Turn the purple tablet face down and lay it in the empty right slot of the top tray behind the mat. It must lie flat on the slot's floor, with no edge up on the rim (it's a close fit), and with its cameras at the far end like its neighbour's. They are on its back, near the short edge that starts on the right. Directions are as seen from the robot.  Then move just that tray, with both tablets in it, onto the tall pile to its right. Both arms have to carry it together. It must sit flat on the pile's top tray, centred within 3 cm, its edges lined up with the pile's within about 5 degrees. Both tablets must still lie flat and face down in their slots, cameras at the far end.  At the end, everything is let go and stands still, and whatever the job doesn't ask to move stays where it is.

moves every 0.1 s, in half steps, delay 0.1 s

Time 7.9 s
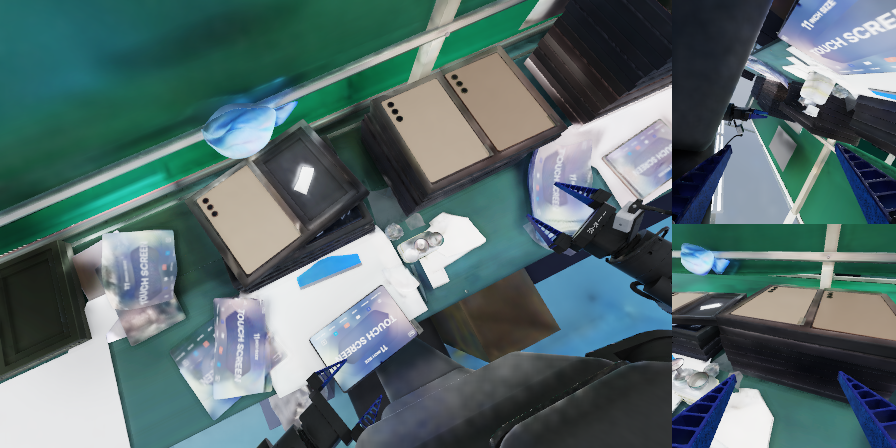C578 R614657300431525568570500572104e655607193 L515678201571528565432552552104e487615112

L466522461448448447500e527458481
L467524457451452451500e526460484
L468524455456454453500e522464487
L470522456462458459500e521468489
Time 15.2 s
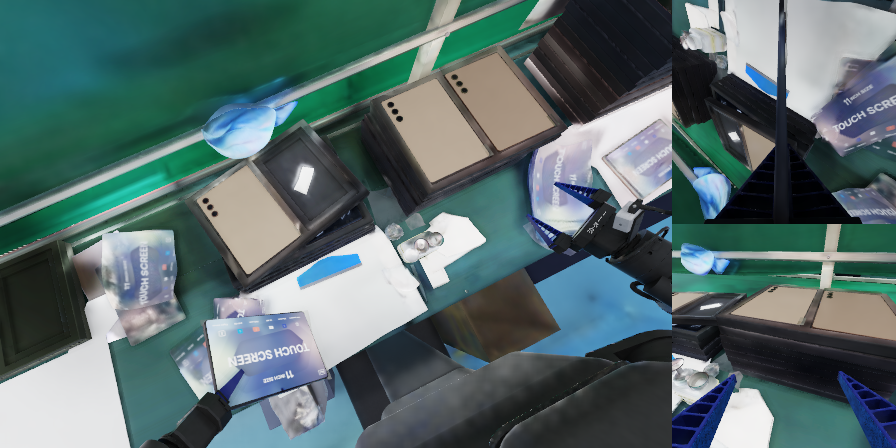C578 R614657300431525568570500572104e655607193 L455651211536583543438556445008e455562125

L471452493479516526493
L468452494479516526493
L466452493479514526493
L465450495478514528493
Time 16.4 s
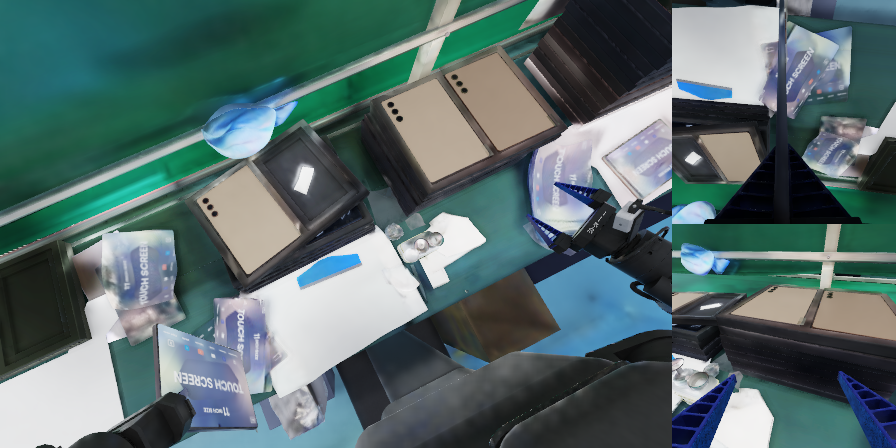C578 R614657300431525568570500572104e655607193 L439632209504599510415508448008e448557134

L503500497
hold
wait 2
L501500498501526503493
L500500500502552505493
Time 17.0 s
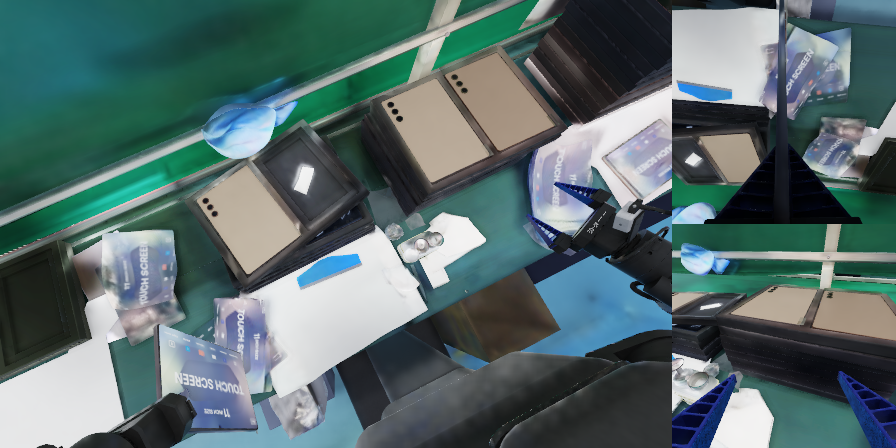C578 R614657300431525568570500572104e655607193 L439632208504599510412508452008e448557134

L500500500502572507493
L500500500503584508493e483532500
L500500500503592508493e481534499
L499500504505598509493
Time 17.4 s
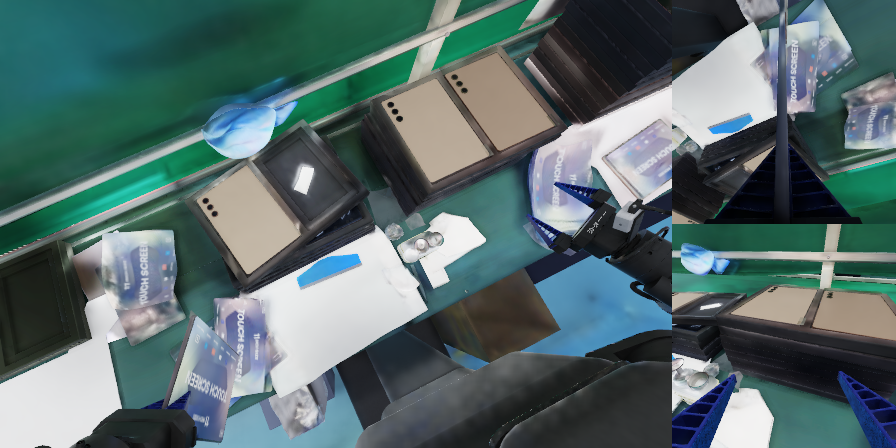C578 R614657300431525568570500572104e655607193 L440632208504599509400503508008e446561134

L497500503505598510493
L496500499505596510493
L498500499503582508493
L497500501503566508493
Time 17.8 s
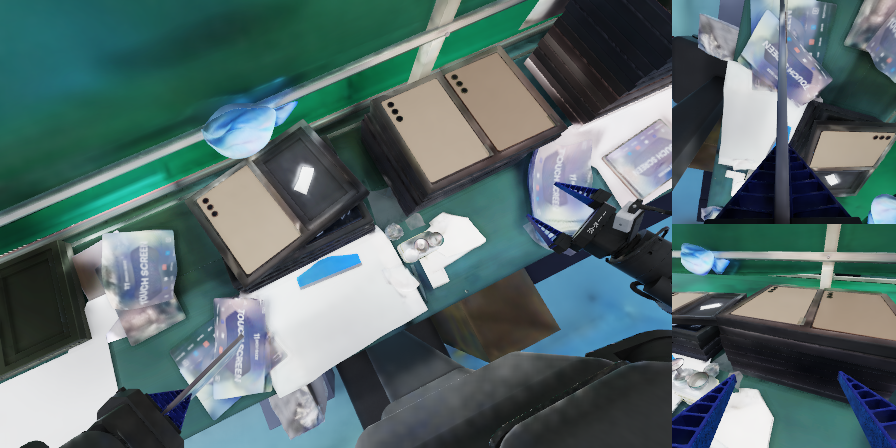C578 R614657300431525568570500572104e655607193 L440632208504599510432496573008e445564135

L488502504515540512493
L476504506526514517493
L473506502531508519493
L475506503532510517493
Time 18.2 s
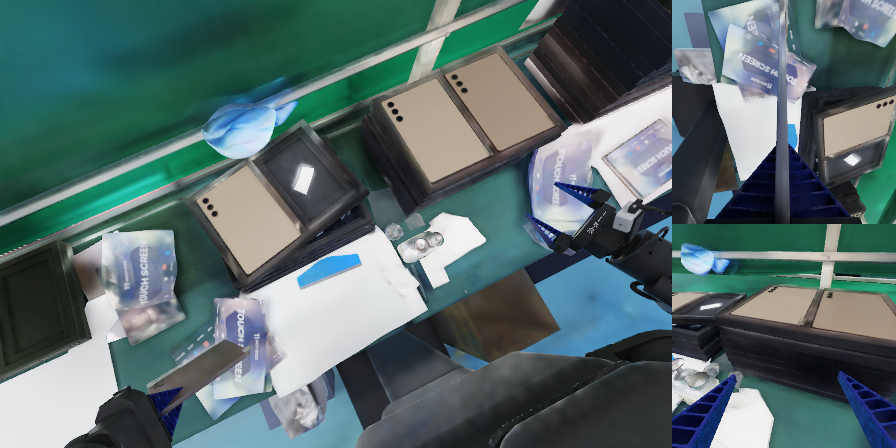C578 R614657300431525568570500572104e655607193 L436632209497597522454479586008e449567129

L474506505532508517493e551550443
L476506506532508517493e553556448
L478504506532508517493
L476504506532508517493
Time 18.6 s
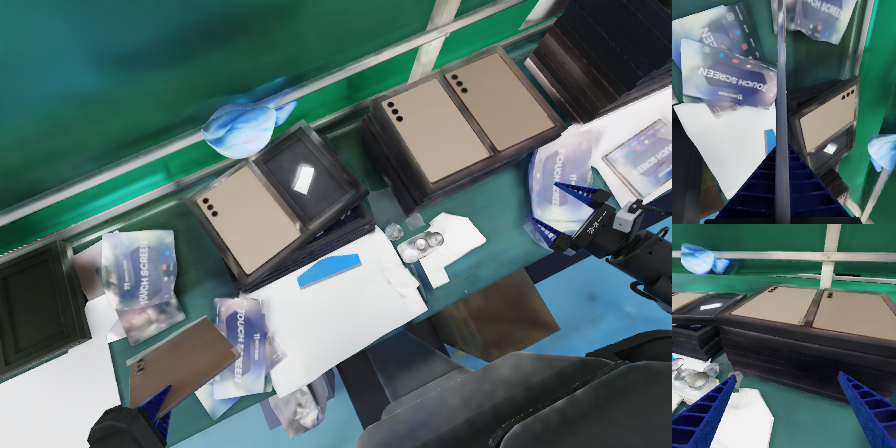C578 R614657300431525568570500572104e655607193 L431633210487588545465454581008e460576117

L480506513532508517493
L484508519532508517493
L506512539526512510493
L525518557519512505493
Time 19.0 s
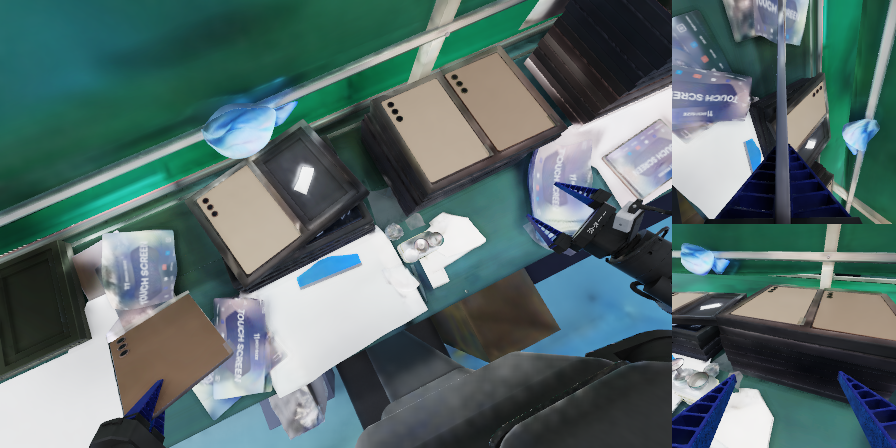C578 R614657300431525568570500572104e655607193 L427635213481574564477433571008e469588111

L536518566517512505493
L537518564516512504493
L537518564516512504493
L537518564516512504493
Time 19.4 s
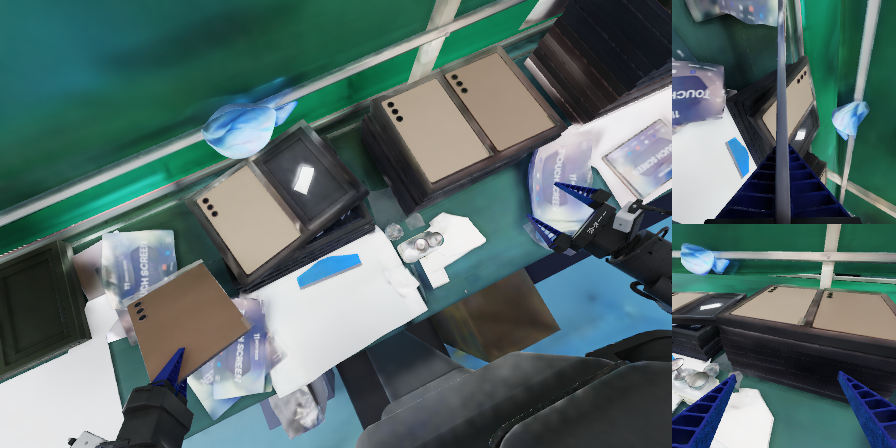C578 R614657300431525568570500572104e655607193 L433639226484566574485425564008e467594112

L525510540510508502493
L525510540510508502493
L528514554513510505493
L541516566516514504493
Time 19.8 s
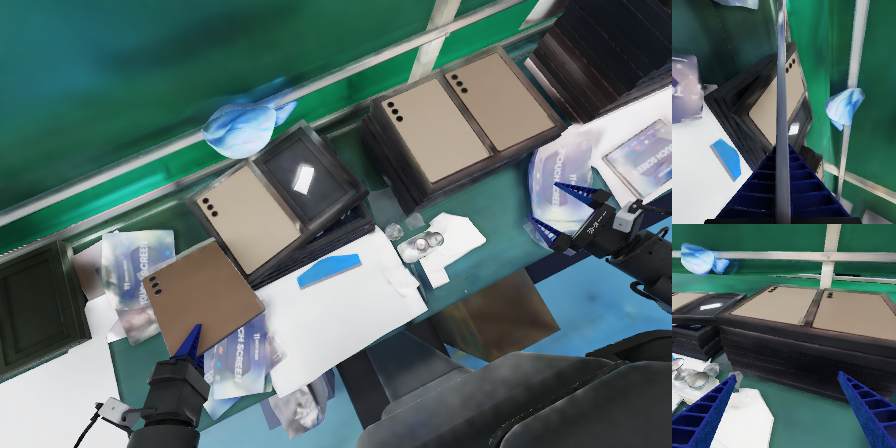C578 R614657300431525568570500572104e655607193 L438643235487559579491420559008e463598115

L526508543510510502493
L525508540511508500493
L528512554512508503493
L539514565514510501493
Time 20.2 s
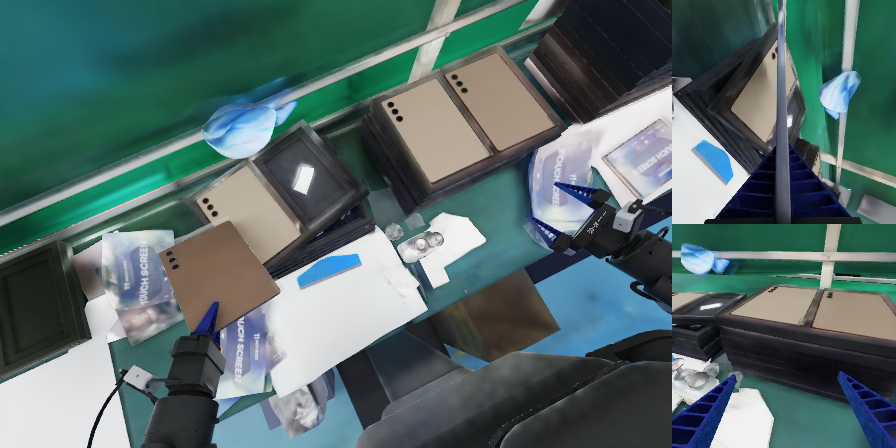C578 R614657300431525568570500572104e655607193 L444646245491553584497415553008e458604120

L524506542511506500493
L525508540508502497493
L531512553507500498493
L543512564510502495493
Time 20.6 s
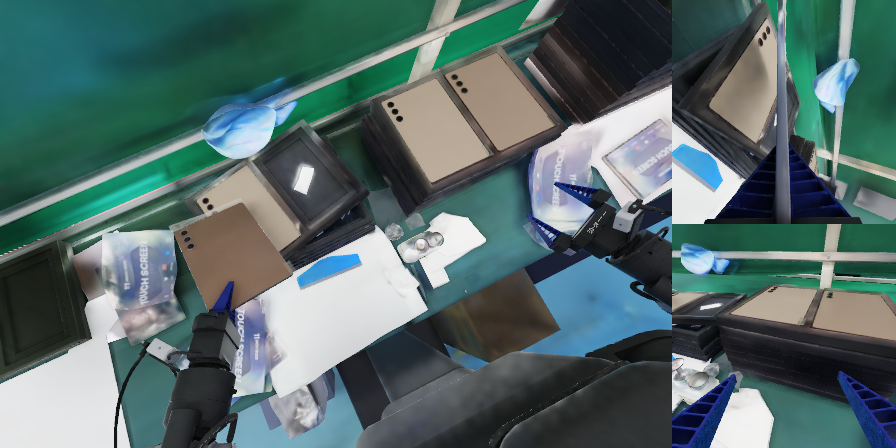C578 R614657300431525568570500572104e655607193 L449649255494548587498413548008e456615127

L528504543508502497493
L527506541506500496493
L531512553506496496493
L542512562507498492493
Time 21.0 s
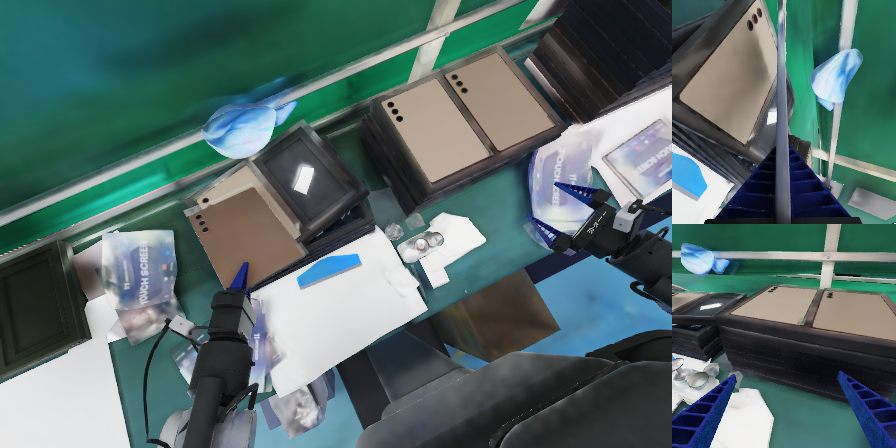C578 R614657300431525568570500572104e655607193 L455653264494545589496411545008e458628135

L529504541506500496493
L527506541506498496493
L531512551507496494493
L544512563507498492493
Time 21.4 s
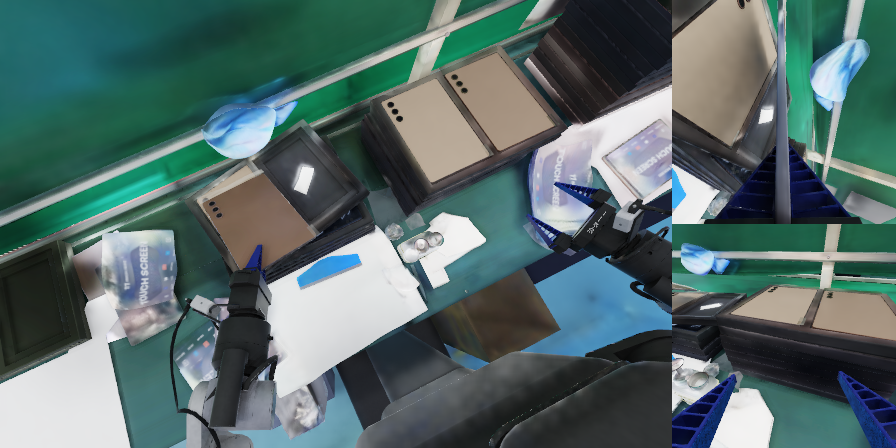C578 R614657300431525568570500572104e655607193 L461656274494543590491410542008e463640145

L527504541
L528504539504500495493
L531512553506498496493
L544512563507498494493
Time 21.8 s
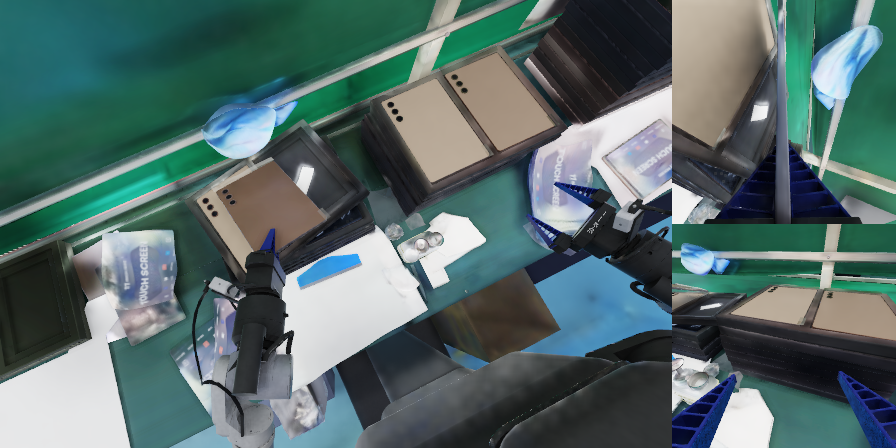C578 R614657300431525568570500572104e655607193 L466659283493541591487409540008e469647154

L528504539506500496493
L528504539506500496493
L531510553506496496493
L541508559507498494493
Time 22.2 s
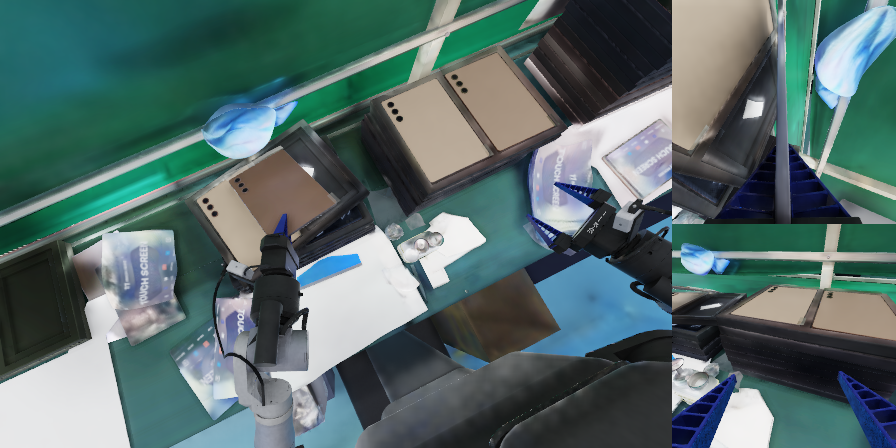C578 R614657300431525568570500572104e655607193 L472663293493539592483409537008e475652163

L527502541506500496493e507506531
L522502532505500498493e495502524
L521502534505500498493
L524500531506500496493
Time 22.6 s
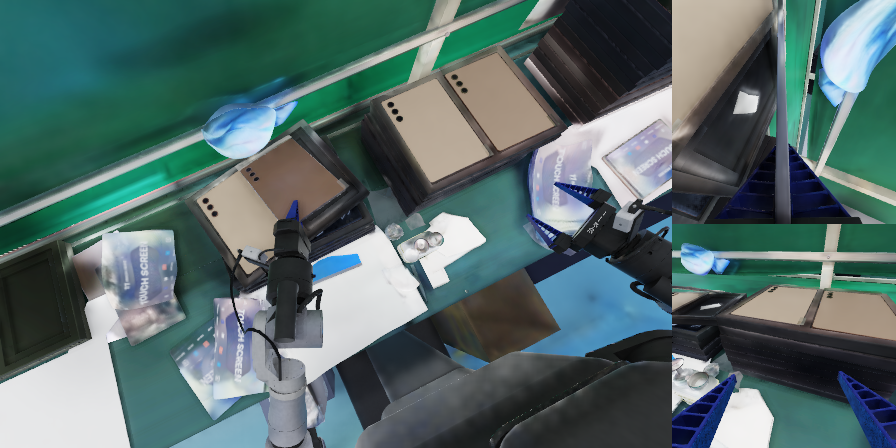C578 R614657300431525568570500572104e655607193 L477666301493537592480409535008e479654170

L518496526
L515496521e492498516
L512494518e484496513
L511494515504500500493
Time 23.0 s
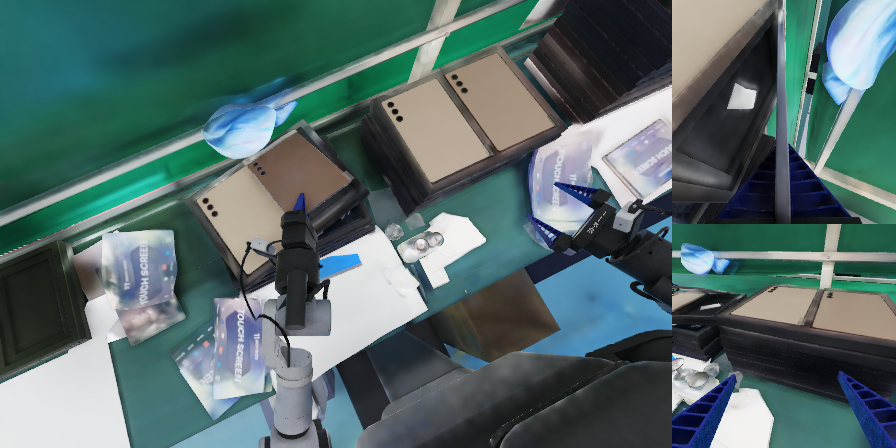C578 R614657300431525568570500572104e655607193 L480667305493536593478409534008e481654174

L509494514
L511492515e487496510
L511492515e481496510
L512492513
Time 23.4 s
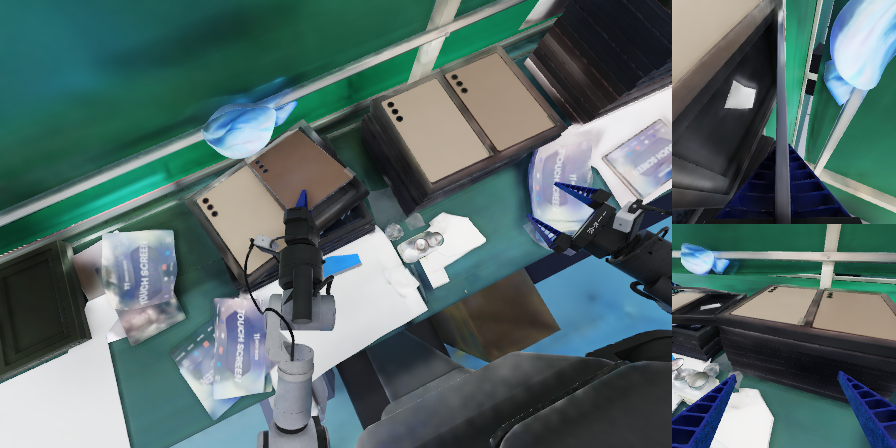C578 R614657300431525568570500572104e655607193 L481668307492536593477409533008e480654176

L508490507
L505488504
L505488504
L505488504
L505488504
L505490504
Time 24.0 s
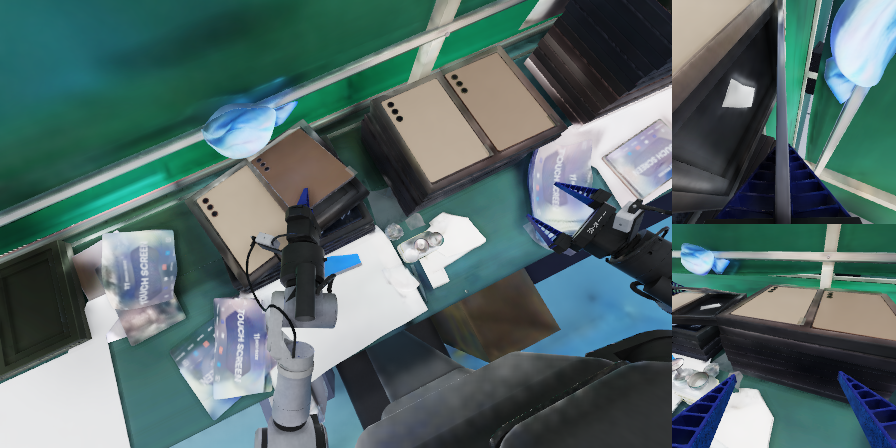C578 R614657300431525568570500572104e655607193 L482668308492536593477408533008e479654177

L504494501
hold
hold
hold
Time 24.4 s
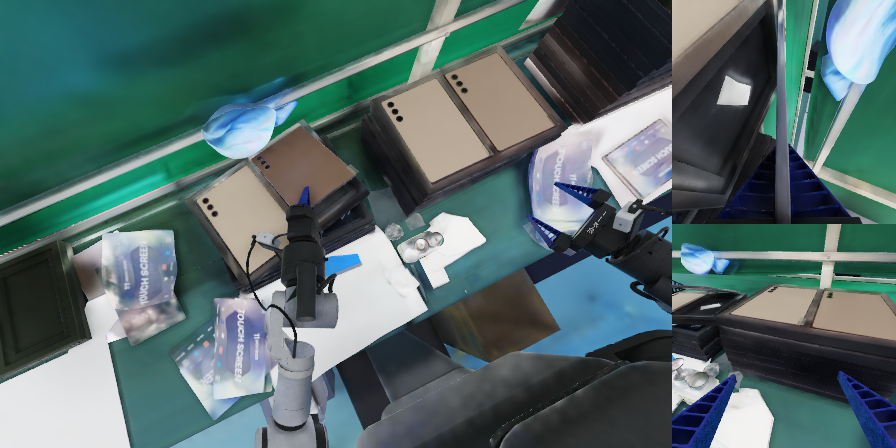C578 R614657300431525568570500572104e655607193 L482667309493535594478408532008e479654177

hold
L499508502503500499493
L499514504
L497522503
L499520504
L499518502e485496500
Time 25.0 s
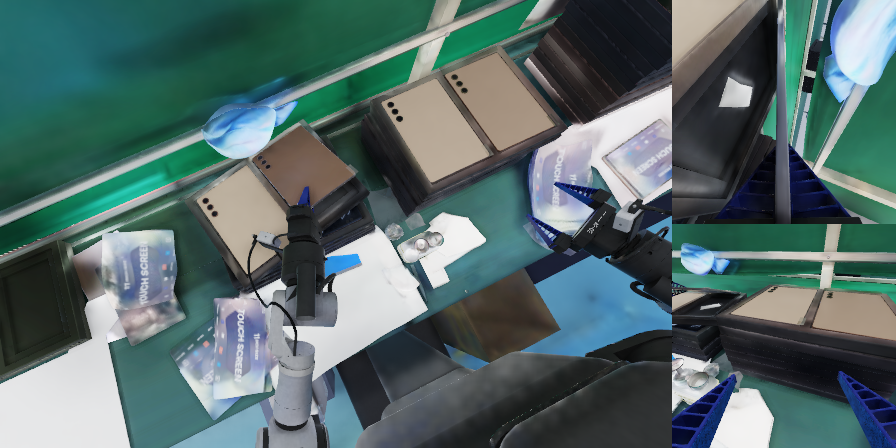C578 R614657300431525568570500572104e655607193 L482669310493533594477408531008e479654177

L500518500e481494499
L500516500
L500516500
L497510501502500501523
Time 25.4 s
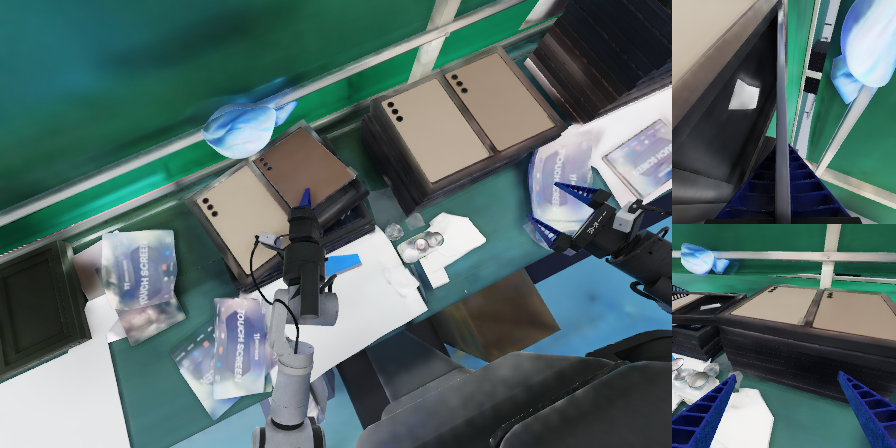C578 R614657300431525568570500572104e655607193 L482672310493533594477408531008e477653177

L498506499500500500523
L497508497497500501516
L497510497
L497510497
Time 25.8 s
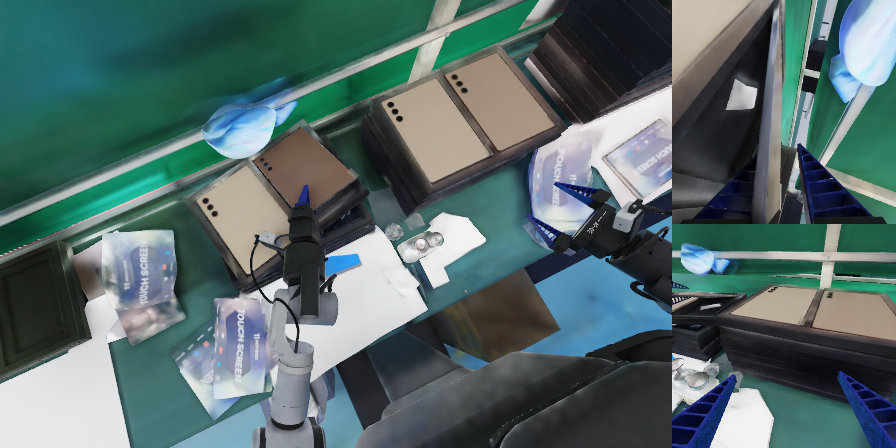C578 R614657300431525568570500572104e655607193 L483672310493532595477407530030e477653177

L499508497
L499508497
L502514490496500499500
L507520481
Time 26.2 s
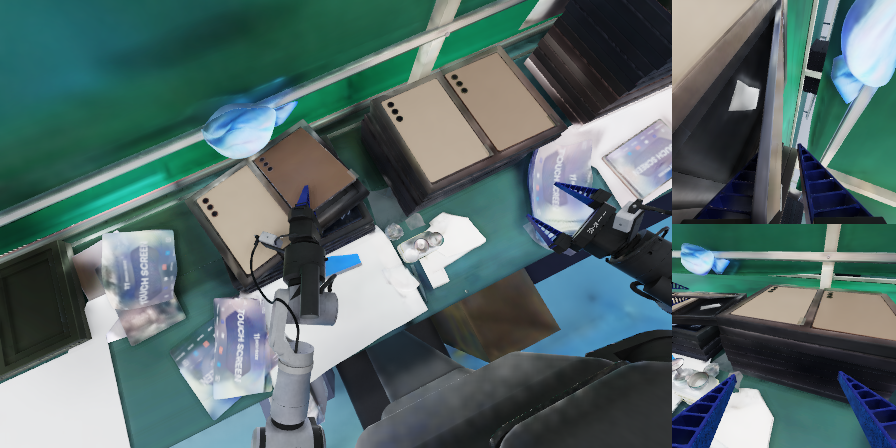C578 R614657300431525568570500572104e655607193 L483673310493533594477407531030e477653177

L510522476495500496500
L511520477495500496500e494498483
L511516478495500496500
L511516478495500496500
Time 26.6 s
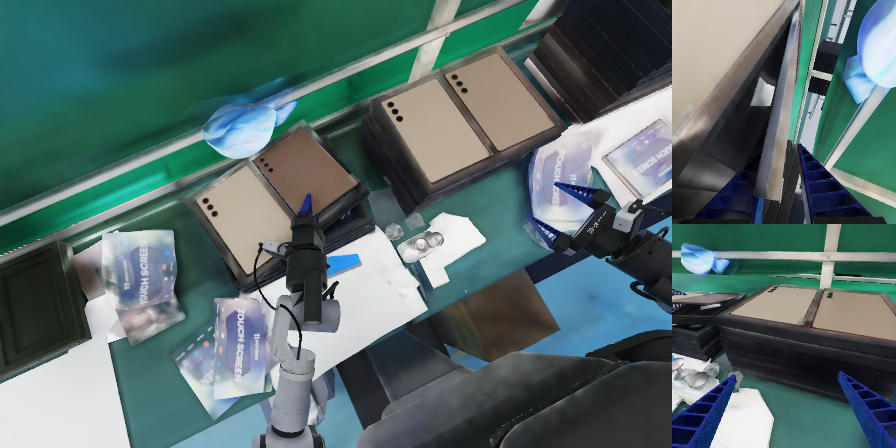C578 R614657300431525568570500572104e655607193 L484677305494536593475409534030e477653173

L511514478496500494500
L511514477495500496500
L513506473
L514502469
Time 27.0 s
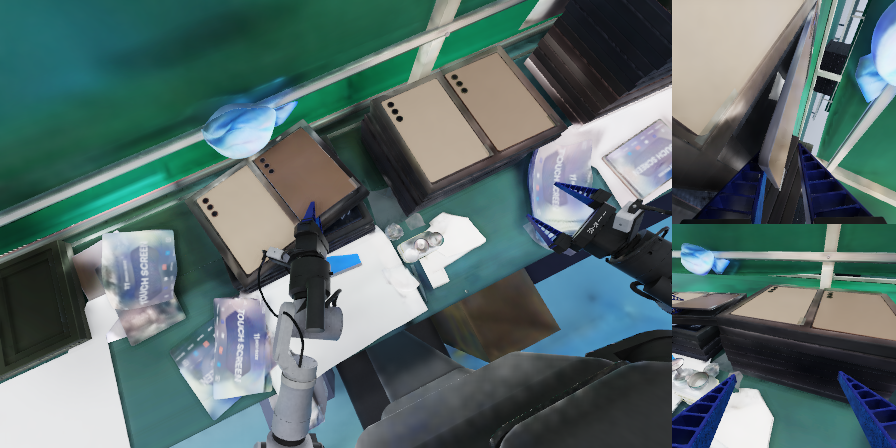C578 R614657300431525568570500572104e655607193 L486679301495539592473411536030e478653169

L515502467
L515500467
L515498467e500496472
L514498469e500494472
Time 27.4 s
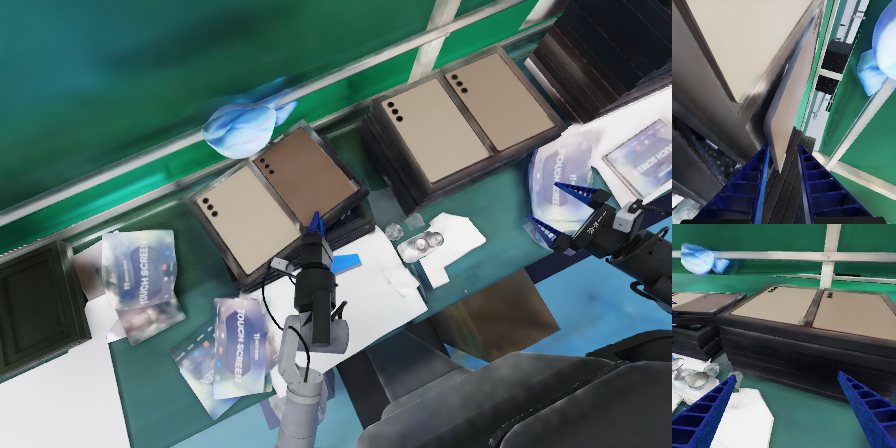C578 R614657300431525568570500572104e655607193 L489679295495539592473411536030e480653163

L495494457
L473486444
L466484450
L463490451501500503500
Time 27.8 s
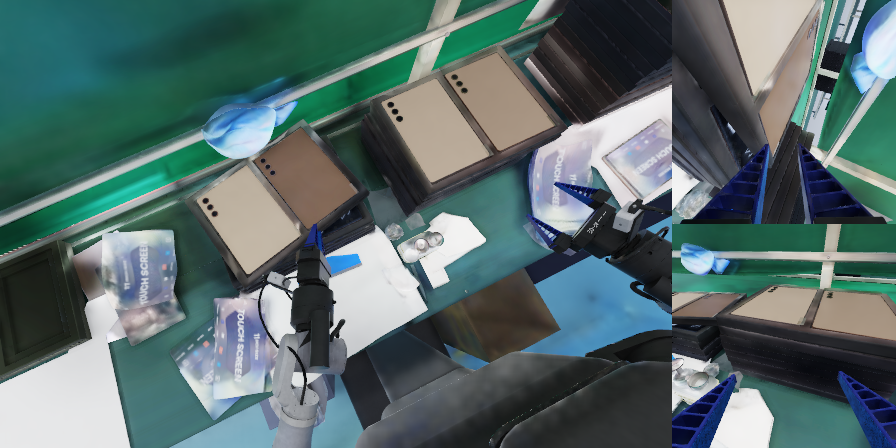C578 R614657300431525568570500572104e655607193 L487677286495539592473411536030e476650155

L456494448504502506500
L453500445503502508500
L452502447505504510509
L450504446505504510509
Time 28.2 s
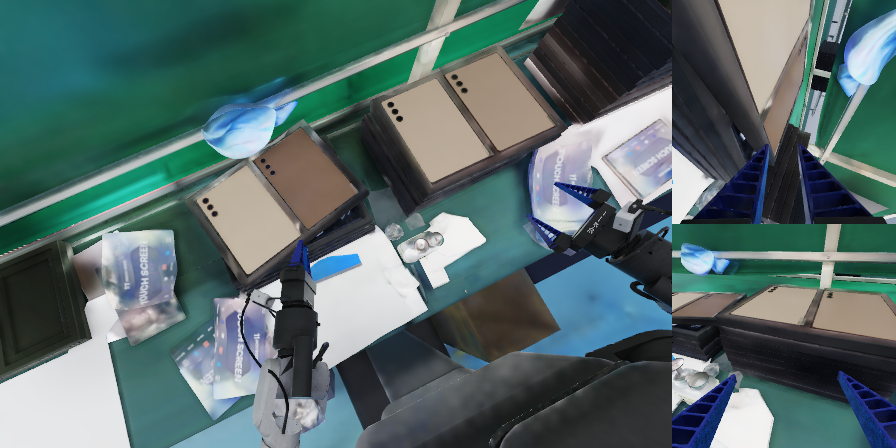C578 R614657300431525568570500572104e655607193 L479674276496535594479408533032e470643144

L447508445505504510506
L467508463502502507500
L465510463502502507506
L458504453506504511506
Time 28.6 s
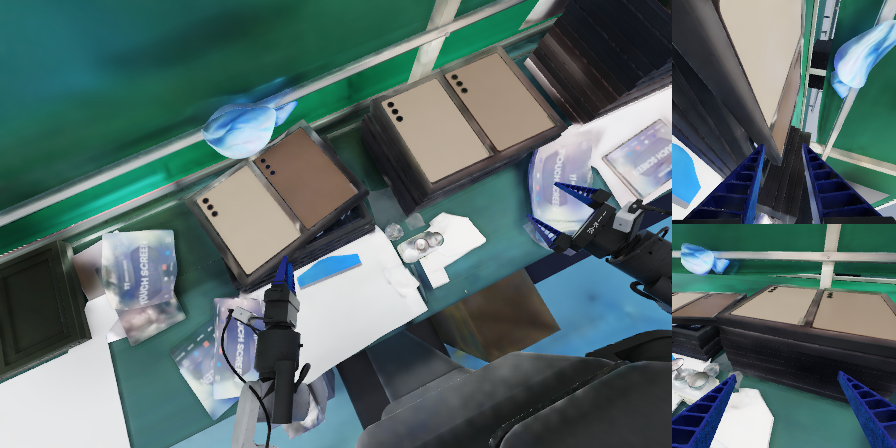C578 R614657300431525568570500572104e655607193 L471674267497531595486406530040e467635135

L443512443504504512500
L465510465502502507500
L462502466502500507500
L454490458507504509500
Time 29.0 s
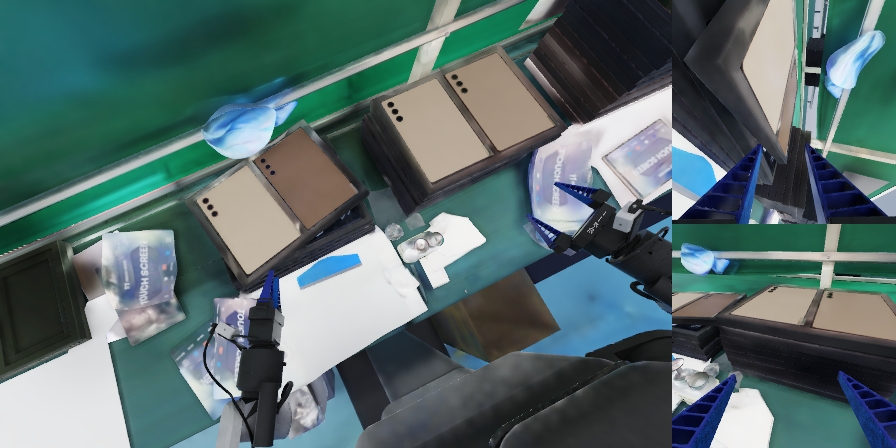C578 R614657300431525568570500572104e655607193 L463675258498527596493404527044e465629129

L441494449506504511500
L463500468
L453476471504500501505
L433446463510504502505
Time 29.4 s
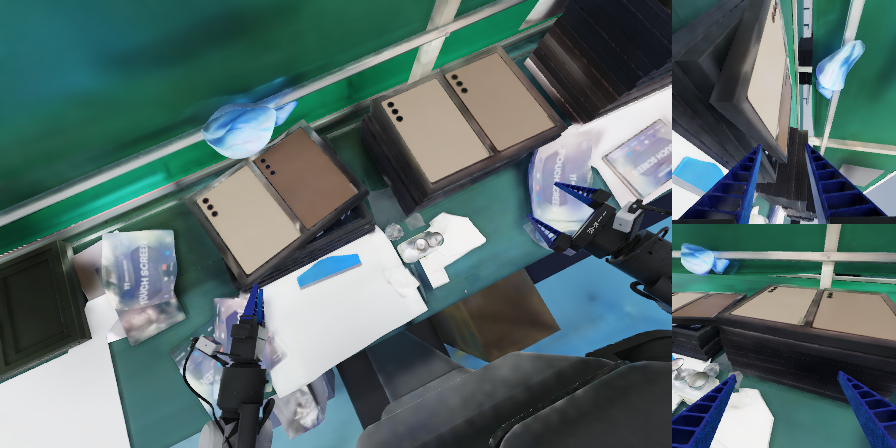C578 R614657300431525568570500572104e655607193 L454672251499522598499402522046e463623126

L416436456511502504500e462434487
L421434460510502502500e463436490
L453464477
L482494491
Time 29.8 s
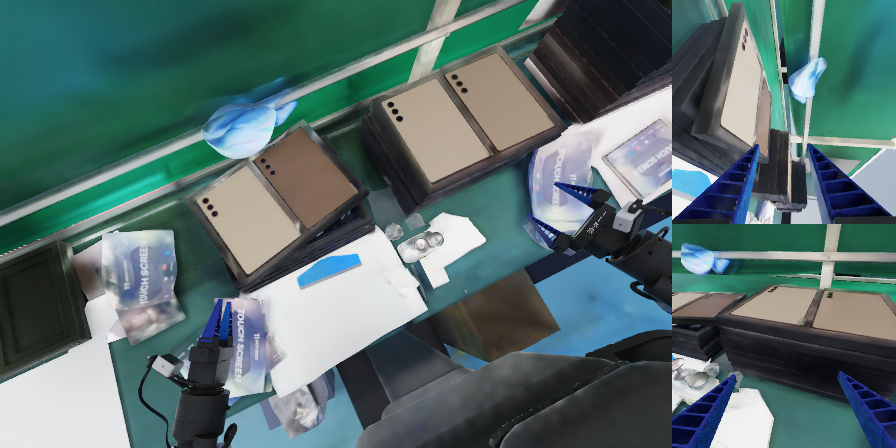C578 R614657300431525568570500572104e655607193 L440659244502514599500401514049e457612123

L499504497
L499504497
L499502497
L499502497
L498502499
hold
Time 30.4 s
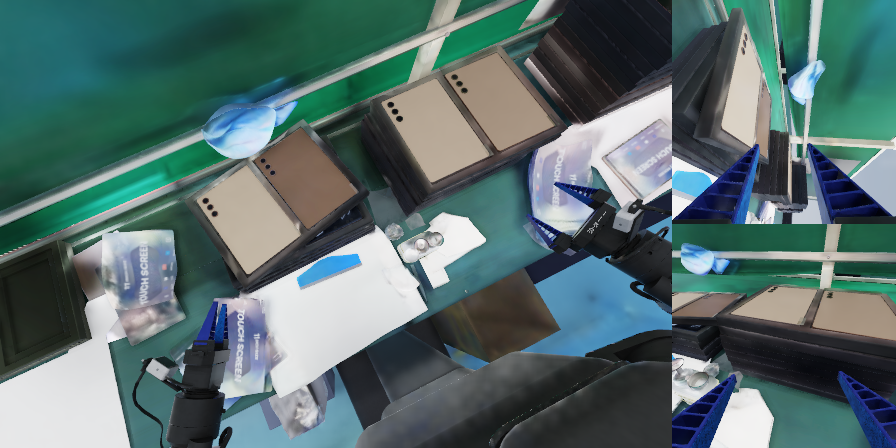C578 R614657300431525568570500572104e655607193 L439658243502514599501401514049e457611123

hold
R497500503e501502503
R486496514506500502500e501510509
R467492528509498506500e501520520
R452488541512498509500e503530531
R438484553515498510500e502536539
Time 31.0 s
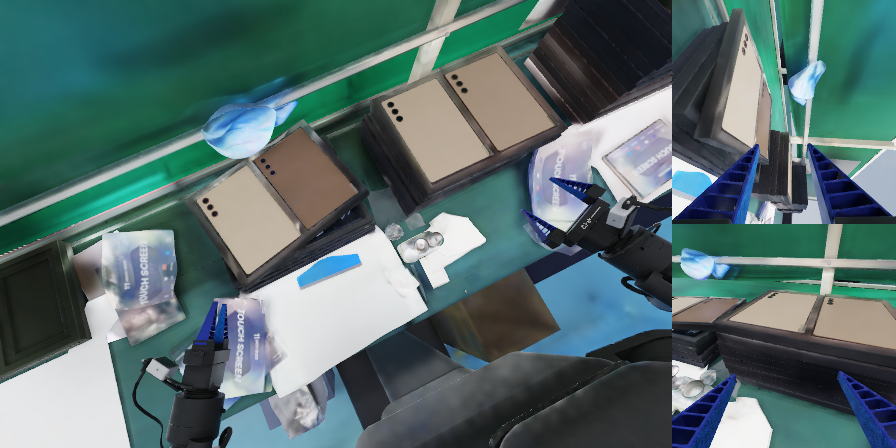C578 R610656305430521569570498571104e655610196 L439658243502514599500401514049e457611123

R423482560517498511500e500542549
R409478563519498512500e496546559
R397476565517496511500e493546568
R385476562516496508500e489546577
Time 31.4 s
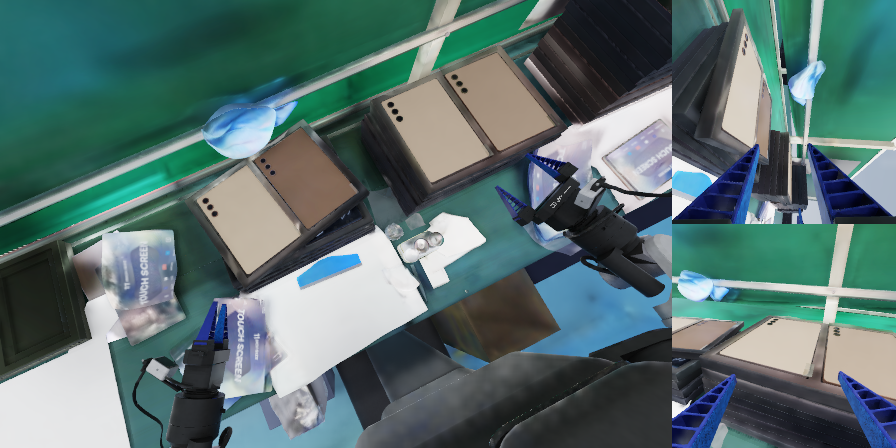C578 R594653318429507570570494571104e655618207 L439658243501514599500401514049e457611123

R376474559515494506500e484542584
R364478550512492503500e479538593
R358478543512490498500e475532597
R351482529509486493500e469524602
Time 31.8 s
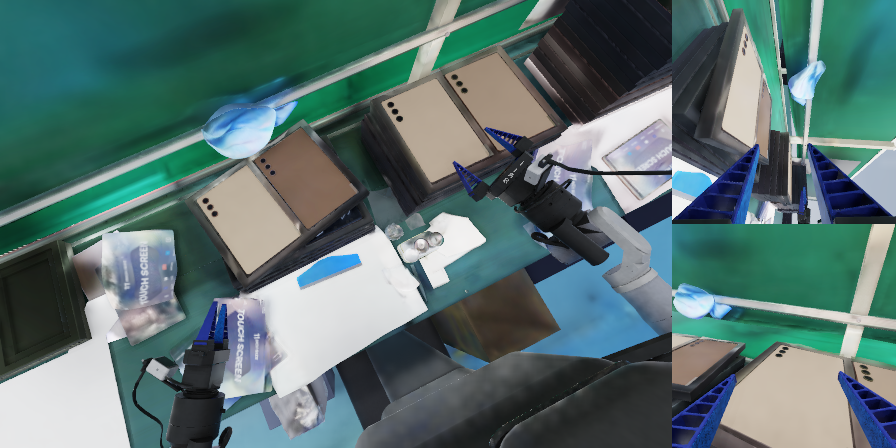C578 R569648330427498568568488573104e651626224 L439658243501514599500401514049e457611123

R350488516508484486500e466514603
R351494502508482480500e462504603
R356500489508478473500e458494602
R367506478510476469500e457484599
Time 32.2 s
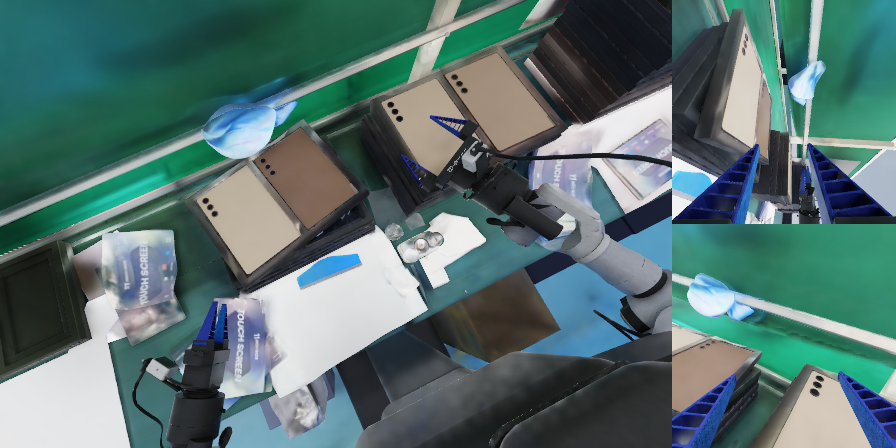C578 R539648333420505560557476579104e644629245 L439658243501514599500401514049e457611123

R383514469512476464500e456476590
R401522463514474458500e456470584
R418526461516474455500e457462578
R437532462518474453500e460456570
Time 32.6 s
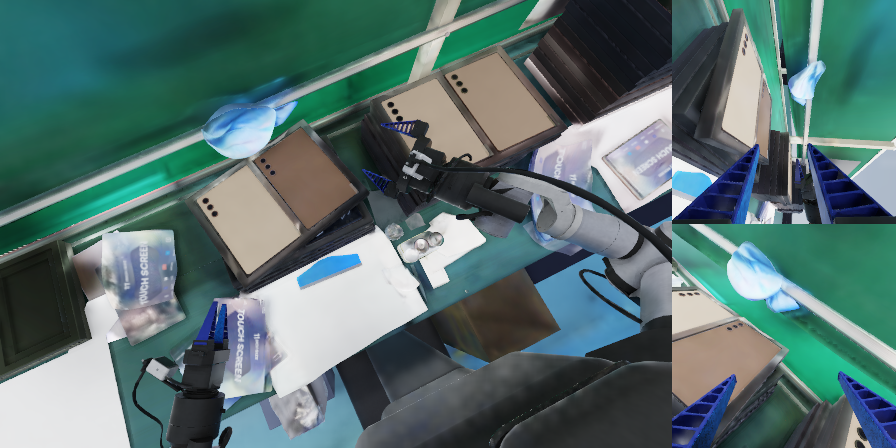C578 R517652327415524546533456583104e635624263 L439658243501514599500401514049e457611123

R458534464518474453500e463452561
R479536472518478453500e466452553
R492532477519480456500e470452544
R503528482518480460500e475454537
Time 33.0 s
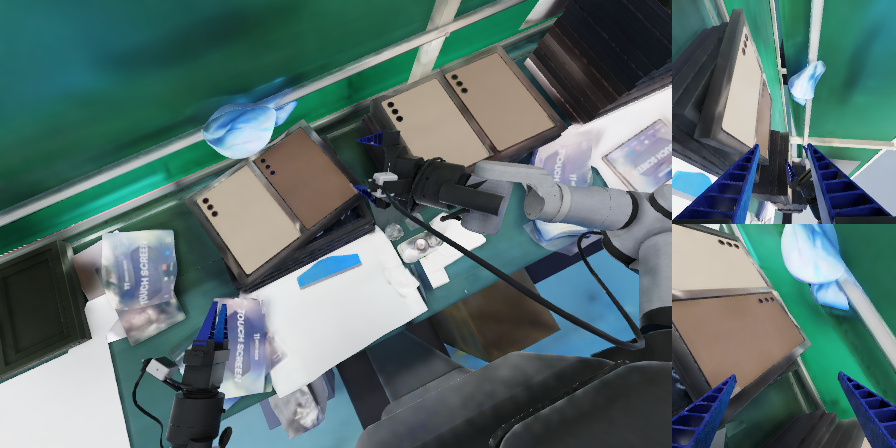C578 R510660321420548537500439579104e628614276 L439658243501514599500401514049e457611123

R513524490515482463500e480458529
R517518496512486468500e482464523
R516514498510490476500e487470516
R513510499507494481500e491478512
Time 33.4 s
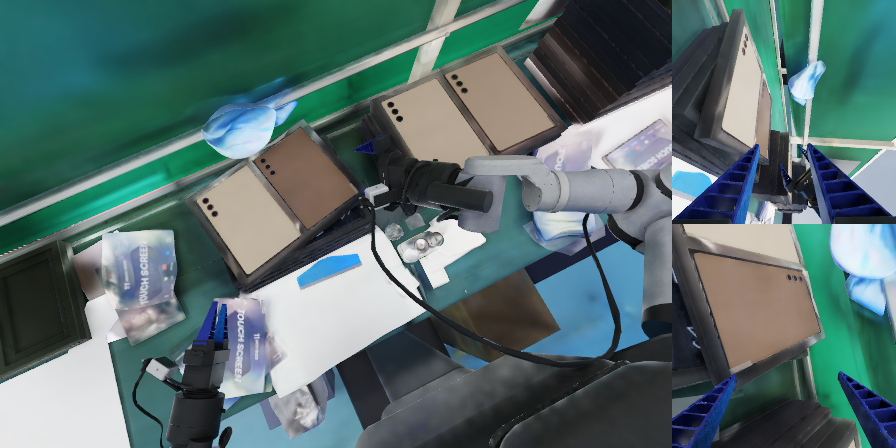C578 R512665319430563534475434571104e624607281 L439658243501514599500401514049e457611123

R509504499504496489500e495486507
Re499494502
hold
hold
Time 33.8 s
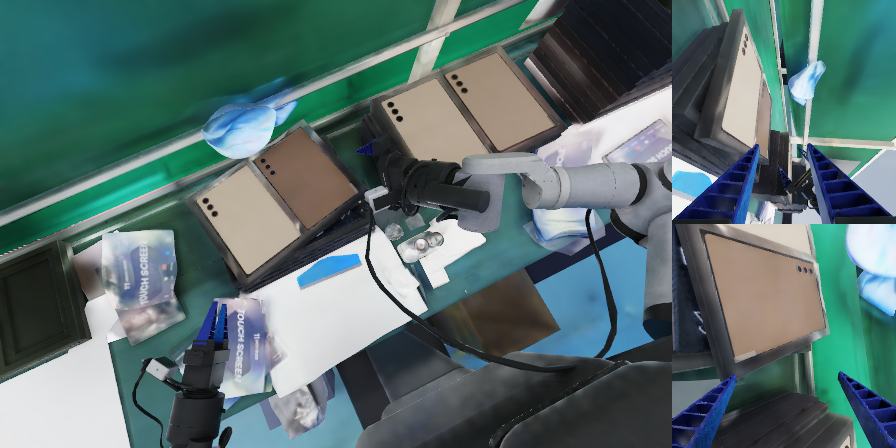C578 R514666319434567534469434569104e622604283 L439658243501514599500401514049e457611123

hold
hold
R496508509501498496474
R495516519504496491474
R493518523504498491486
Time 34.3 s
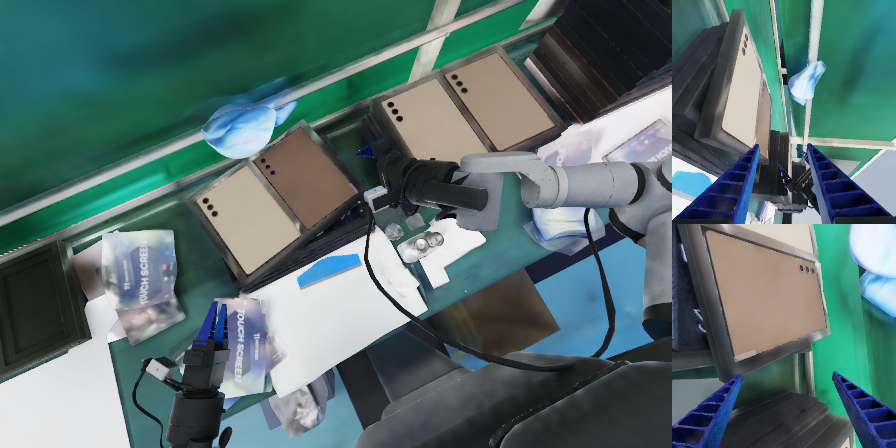C578 R514667320435568534467435568086e621604283 L439658243501514599500401514049e457611123

R493518523506498491500
R495516519504498491500
R494516521504498491474
R491516522504496491474
